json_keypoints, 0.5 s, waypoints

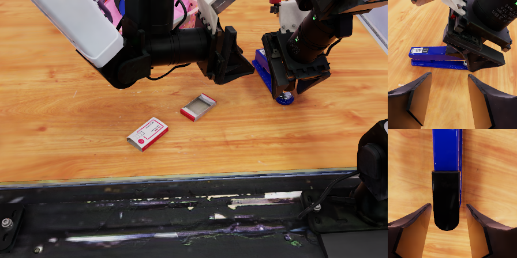R 257 -241 29, 45 10 -89, 21 -98 0, 49. L 275 -148 90, 28 -95 -12, -96 -28 2, 49. Camera -218 -27 437, 68 -4 -74, -6 -100 0
{"right": {"points": [202.6, -252.6, 135.4, 249.3, -206.6, 29.1, 264.0, -274.4, 28.8]}, "left": {"points": [241.9, -34.0, 104.5, 241.9, -158.0, 90.6, 308.1, -138.7, 89.4]}}

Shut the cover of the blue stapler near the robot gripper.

{"right": {"points": [196.1, -253.2, 203.8, 245.4, -207.1, 98.6, 260.2, -275.2, 98.8]}, "left": {"points": [241.9, -34.0, 104.5, 241.6, -158.1, 90.6, 308.4, -138.6, 89.4]}}
